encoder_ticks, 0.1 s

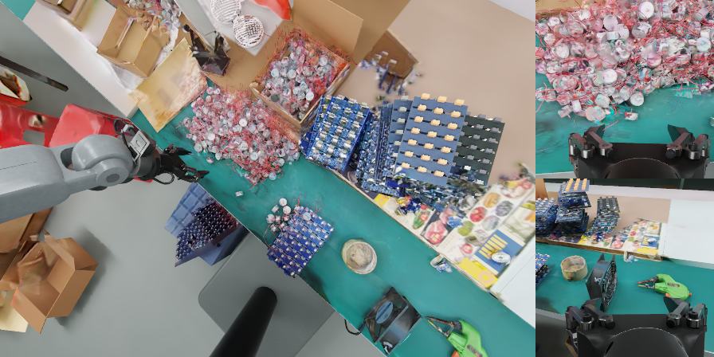R joints 42 -62 -107 139 41 -20 -17, 290 -322 212, 77 23 -59, 28 -96 -2, 89. L joints 122 22 -47 -93 -110 30 -8, 416 460 76, 25 -3 -97, -8 -100 1, 89. Camera 559 113 719, -7 22 -97, 63 -75 -21
2531,1345,836,3630,2516,1819,1849,89,3436,2301,1517,988,795,2384,1962,89

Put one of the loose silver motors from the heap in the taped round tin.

2531,1345,836,3630,2516,1819,1849,89,3439,2311,1520,994,787,2382,1953,89
